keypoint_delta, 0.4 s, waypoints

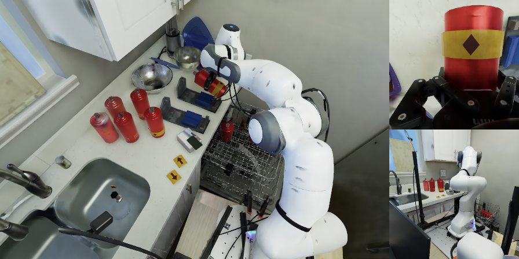R 82 736 798, -19 98 10, -48 0 -88, 82. Camera 878, 0 83 56, 100 0 0

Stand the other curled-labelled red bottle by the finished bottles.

R389418391516451558525505615
